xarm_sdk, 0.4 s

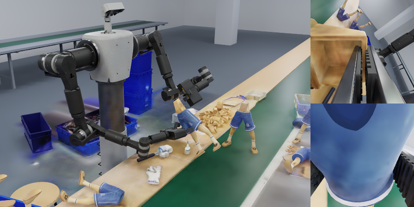R 535 25 227, 41 91 1, 87 -39 31, 59. L 464 23 388, -23 -95 -20, -66 0 75, 3. Camera 1326 -1485 1000, -52 78 -34, 83 56 0
right.set_servo_cartesian([535.5, 24.6, 227.3, 89.0, -71.7, 157.0])
right.set_gripper_position(627)
left.set_servo_cartesian([463.8, 22.6, 388.1, 104.9, -38.9, -23.3])
left.set_gripper_position(34)

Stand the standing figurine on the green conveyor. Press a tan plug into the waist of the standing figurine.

right.set_servo_cartesian([535.4, 24.7, 227.2, 89.1, -71.8, 156.9])
right.set_gripper_position(197)
left.set_servo_cartesian([470.3, 22.6, 379.3, 105.1, -38.8, -23.4])
left.set_gripper_position(0)
